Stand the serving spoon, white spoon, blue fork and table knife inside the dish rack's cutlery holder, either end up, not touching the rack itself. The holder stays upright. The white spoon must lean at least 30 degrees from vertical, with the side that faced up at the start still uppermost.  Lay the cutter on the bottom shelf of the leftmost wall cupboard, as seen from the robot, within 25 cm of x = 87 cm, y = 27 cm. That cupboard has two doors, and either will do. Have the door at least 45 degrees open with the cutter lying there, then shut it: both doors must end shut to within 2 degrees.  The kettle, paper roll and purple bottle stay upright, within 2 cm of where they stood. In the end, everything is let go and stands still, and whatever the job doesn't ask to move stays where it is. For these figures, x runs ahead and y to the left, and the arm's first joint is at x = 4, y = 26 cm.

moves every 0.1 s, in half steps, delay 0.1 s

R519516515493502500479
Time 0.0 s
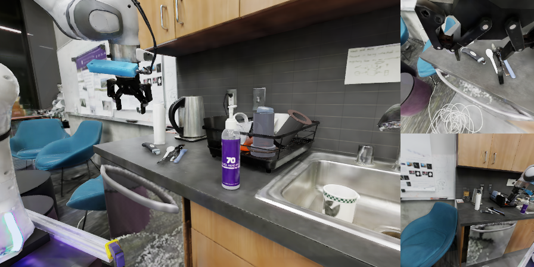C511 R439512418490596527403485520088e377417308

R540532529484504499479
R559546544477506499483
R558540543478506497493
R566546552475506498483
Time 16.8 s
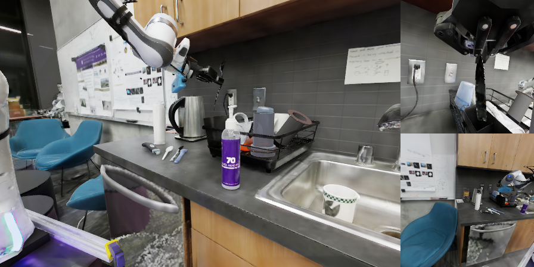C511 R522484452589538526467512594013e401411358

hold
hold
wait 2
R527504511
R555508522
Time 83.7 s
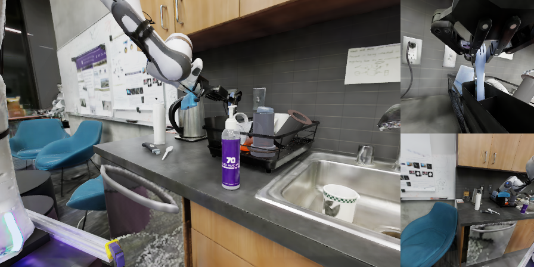C511 R531503452586543526465514593027e410417369

R497498493
R496498495
R495498497
R496496499
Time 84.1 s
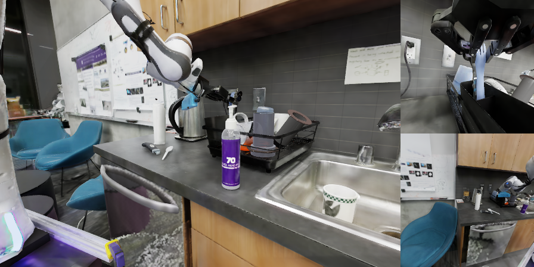C511 R532503451587542525466515593027e410417369

R496496499
R496496499
R496496499500498500519
R496496499499498502519
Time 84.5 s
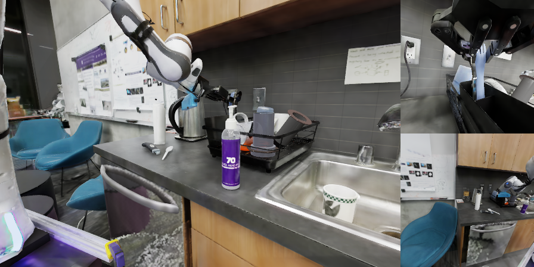C511 R531503451587542525466515593027e410416369

R497498501501498503519
R497500501501498503511
hold
R497504501
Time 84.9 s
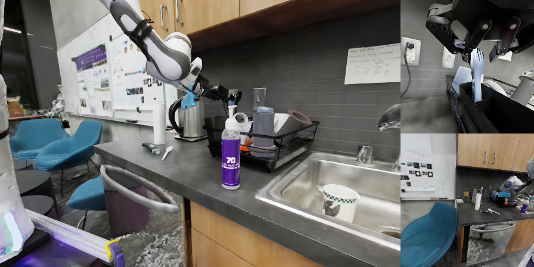C511 R531502451587542525466515593045e410416369

hold
hold
hold
hold
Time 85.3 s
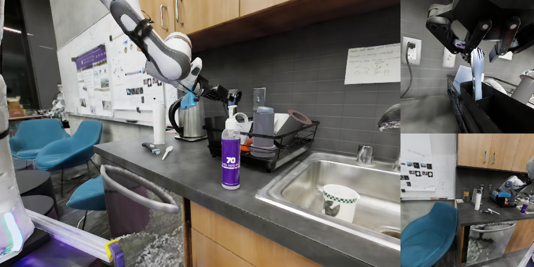C511 R531503451587543526465514593045e410416369

hold
hold
R471478493
R441456484497498501500
R413464485487490508500
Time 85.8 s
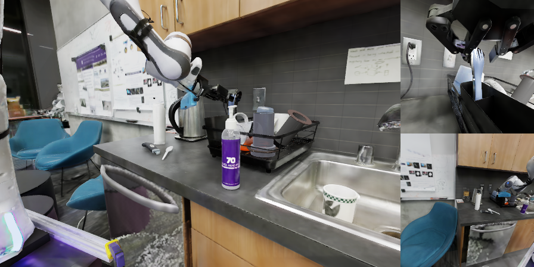C511 R530502451586543526465514592045e409416368

R397480489479484517500
R401510494472480524500
R413532497468476527500
R422548501465474527500
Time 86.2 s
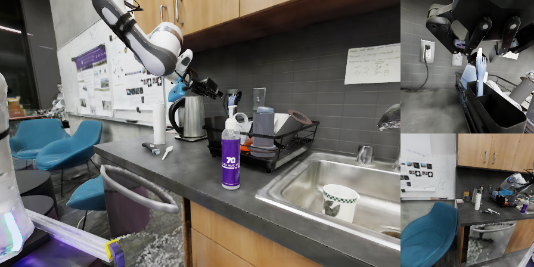C511 R517499451580552530455519588045e403412360

R430554504465472527500
R433556506464472529500
R435556504462472528500
R431556507462470528500
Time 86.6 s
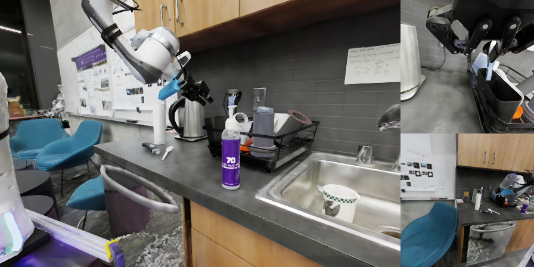C511 R507506453567568530441524577045e402411359

R425558508462470528500
R423558507462470528500
R424558502461470529500
R422558501460470531500
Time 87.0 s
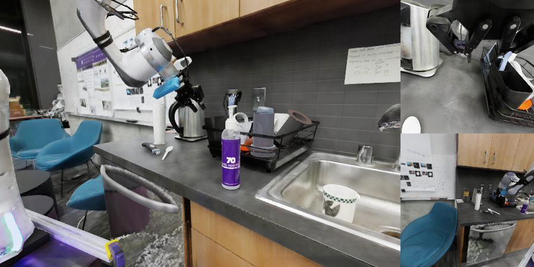C511 R498513456553580527427527563045e401411360

R422558501460470531500
R421560503460470531500
R423558507462470532500
R427556512461470534500
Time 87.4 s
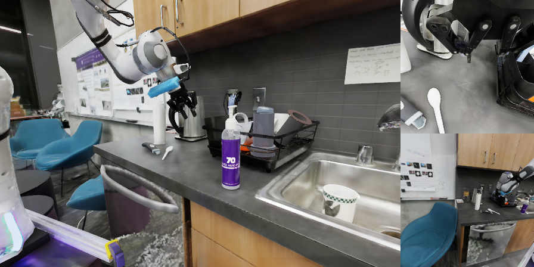C511 R487520456538591519415526546045e400411361

R431558517461470534500
R434560523461470534500
R435564526462470535500
R436562527463472533500
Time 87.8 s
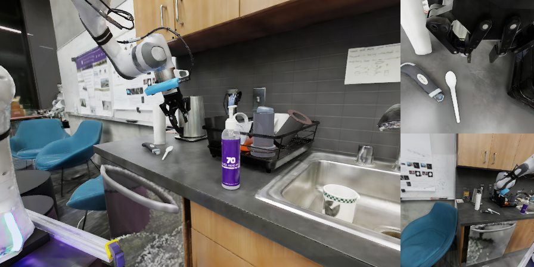C511 R477526456523597507407520529045e400412365

R442558526467474531500
R450550524472478527500
R464538522480486523500
R469532518484488520500
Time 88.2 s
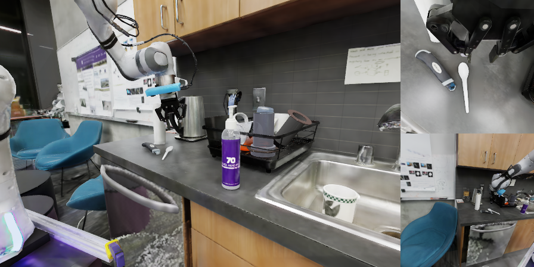C511 R470533458512599495402513516045e402415372

R468528515485490519500
R467526514485490519500
R466524515485490519500
R466524515485492519500
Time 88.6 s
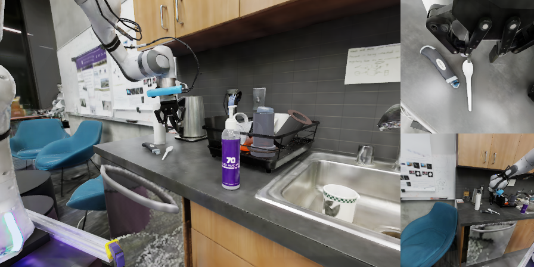C511 R468535459508599490401509510045e404417375

R467524517486492517500
R468524515486492517500
R471522514490494515500
R475518512493496514500
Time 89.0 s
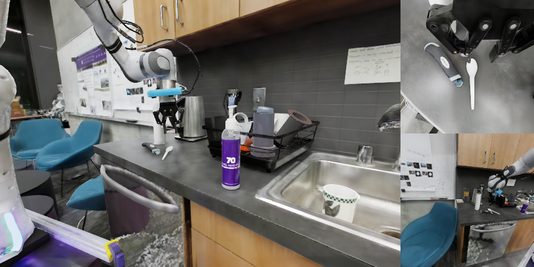C511 R466537459505599485400506506045e404418378

R478514512494498513500
R480512508494498513500
R480510508495498511500
R480510508495498511500
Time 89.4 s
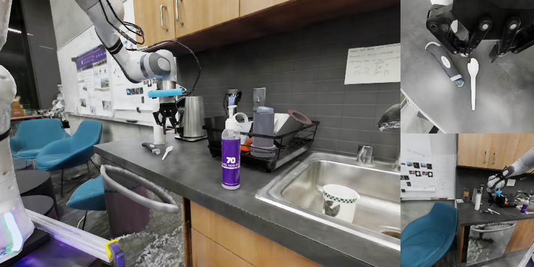C511 R465538459503599484400504505045e405419379

R484510509496500509500
R490508508497500505500
R497504505
hold
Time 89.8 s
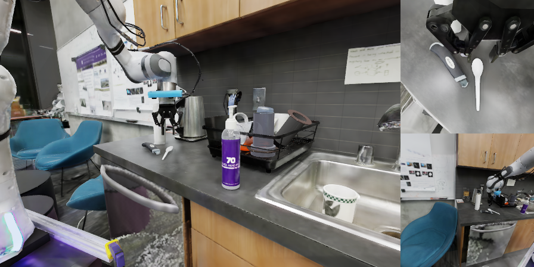C511 R463539461499598482400500505045e406420381

hold
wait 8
R501526491
R503548488502504501500
R504562486
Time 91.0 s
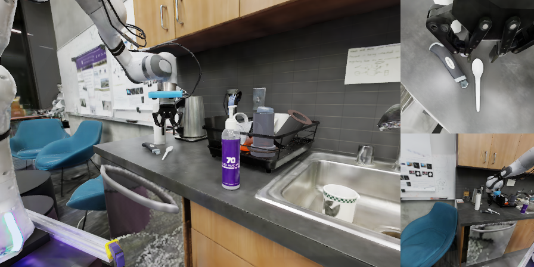C511 R463540461499598482400500505045e406421382

R508570488
R508566491
R509558494
R507548497
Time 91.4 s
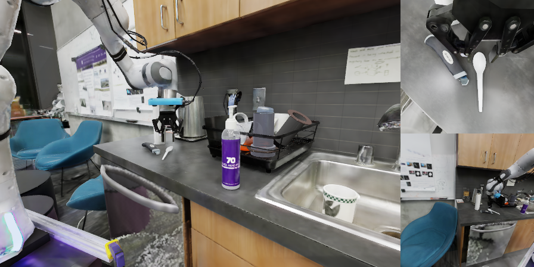C511 R463547459498598481400499506045e407422384

R508540498
R508534498
R507534497
R507534497
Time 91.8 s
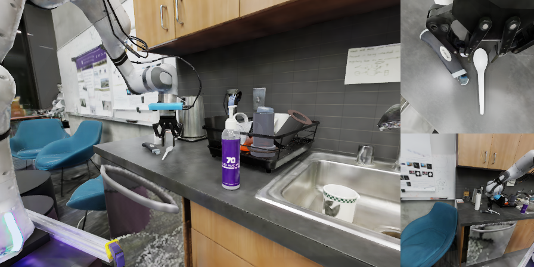C511 R463552458498598481400499506045e408423385

R507534497
R507530497
R508524498
R507518500
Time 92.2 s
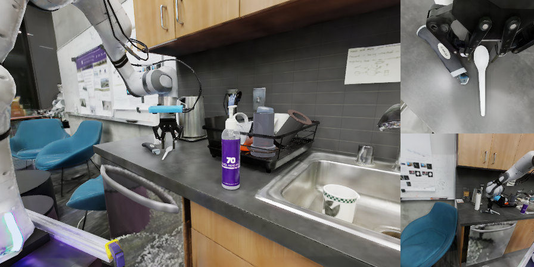C511 R463554458498598481400499506045e408424386

R507516500
R507514500
R507514500
R506512499
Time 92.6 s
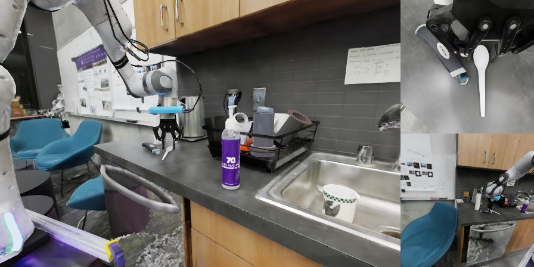C511 R463555458498598482400499506045e409424386

R503510499
R500504500
hold
hold
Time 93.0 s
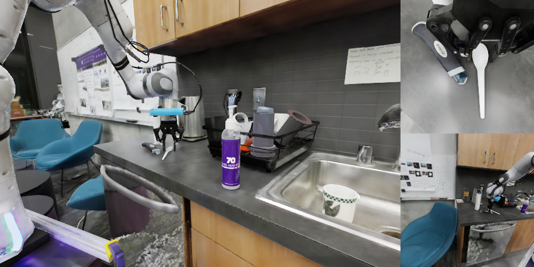C511 R464556457499598483400500507045e409424387

hold
R499498502500500500460
R499498502500500500460
R498500499500500500460
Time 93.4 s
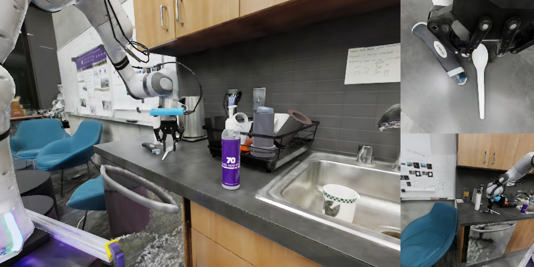C511 R464556458499599483400500506037e409424386

R496502499500500500467
R496502499500500500468
R496502499500500500468
R496502499
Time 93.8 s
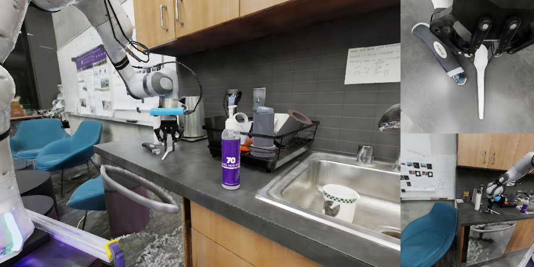C511 R464556458499599483400500506031e409424386

R496502499
R496502499
R496502499
R501456498501504498490
R505412496503506495490
R519378493512514486490
R531354487519524479490
R543354476523530472490
R547366469527532467490
